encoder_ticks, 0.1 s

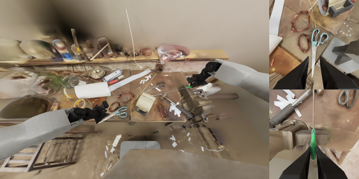R joints -69 -68 87 88 -1 -8 72, 566 -418 137, -3 11 -99, 98 20 -1, 16. L joints 42 89 -84 -129 53 25 5, 347 269 110, 32 -44 -84, -82 -58 0, 32. Torso joints -240. Base. Camera 160 62 726, 54 1 -84, 0 -100 -1
1267,1277,3042,3053,2039,1960,2865,16,2523,3062,1087,580,2655,2337,2109,32,-240,0,0,2048

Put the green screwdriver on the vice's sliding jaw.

1277,1261,3040,3057,2040,1958,2861,0,2523,3062,1087,580,2655,2337,2109,32,-240,0,0,2045
